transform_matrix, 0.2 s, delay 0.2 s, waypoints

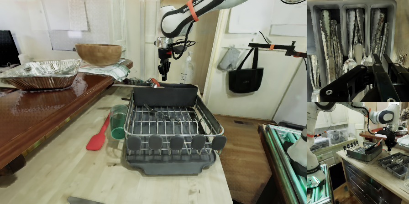R 659 -162 146, -5 -2 -100, 1 100 -2, 12. Camera 387 614 397, 36 -82 -44, -91 -41 3
matrix: -0.999 0.015 -0.049 0.659 0.016 1.000 -0.023 -0.162 0.048 -0.023 -0.999 0.146; gripper: 0.012

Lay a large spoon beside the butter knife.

matrix: -1.000 0.001 -0.004 0.683 0.001 1.000 0.002 -0.194 0.004 0.002 -1.000 0.110
